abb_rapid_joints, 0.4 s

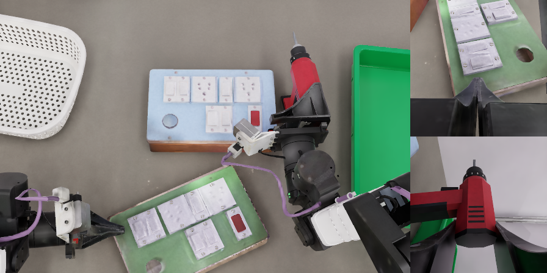R joints 27 109 30 80 23 -92, 431 -202 139, 100 7 -2, 1 2 100, 44. L joints -3 77 14 16 72 45, 201 139 62, 15 -96 -22, -99 -16 3, 0. Camera -4 0 962, 39 -1 -92, 1 -100 2
T_ROB_R: MoveAbsJ [26.5,109.2,30.3,79.5,22.7,-91.8], vmax, fine, tool0;
T_ROB_R: g_MoveTo 44.5;
T_ROB_L: MoveAbsJ [-2.8,77.0,14.2,15.7,72.4,45.0], vmax, fine, tool0;
T_ROB_L: g_MoveTo 0.0;

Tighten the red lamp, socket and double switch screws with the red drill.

T_ROB_R: MoveAbsJ [26.3,110.0,29.4,80.7,24.5,-92.0], vmax, fine, tool0;
T_ROB_R: g_MoveTo 0.0;
T_ROB_L: MoveAbsJ [-2.7,77.6,13.8,13.0,69.5,45.4], vmax, fine, tool0;
